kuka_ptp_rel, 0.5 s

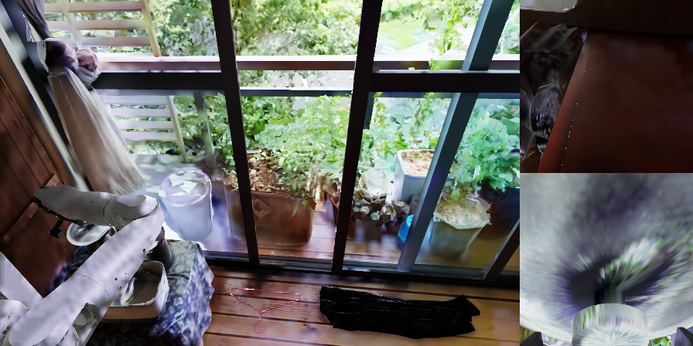R joints -81 -10 96 85 29 -4 82, 598 141 632, 33 -9 -94, 28 96 0, 64. L joints 55 120 -40 -154 18 -46 81, 196 319 845, -2 1 -100, -5 100 1, 89. Camera -262 -742 1707, 73 13 -67, 12 -99 -7

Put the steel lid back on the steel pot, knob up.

R: PTP_REL {A1 2.58, A2 0.16, A3 -1.58, A4 -1.49, A5 2.78, A6 1.33, A7 0.11}
R: GRIP(63.4)
